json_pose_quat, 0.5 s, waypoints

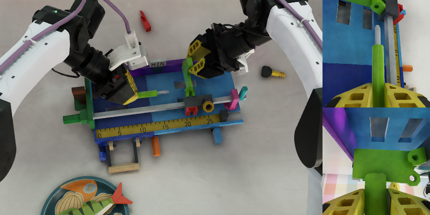R 428 -106 126, -8 72 -69, -99 -15 -4, 21. L 374 22 93, -23 -68 -69, -90 -11 41, 12. Camera 3 2 859, 40 -5 -91, -3 -100 4
{"right": {"position": [0.428, -0.106, 0.126], "rotation": [0.272, -0.701, 0.595, 0.285], "gripper": 0.021}, "left": {"position": [0.374, 0.022, 0.093], "rotation": [0.373, 0.736, -0.552, 0.122], "gripper": 0.012}}

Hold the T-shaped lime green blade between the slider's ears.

{"right": {"position": [0.427, -0.103, 0.112], "rotation": [0.260, -0.706, 0.600, 0.271], "gripper": 0.000}, "left": {"rotation": [0.373, 0.735, -0.552, 0.122], "gripper": 0.000}}
